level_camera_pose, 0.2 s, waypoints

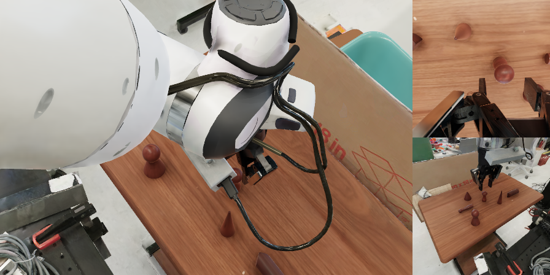R 52 685 378, 2 100 1, -55 0 83, 49. Camera 769, 0 85 53, 100 0 0
R513671345502600501445500583049

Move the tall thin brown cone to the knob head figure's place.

R509666330500600500443500582044
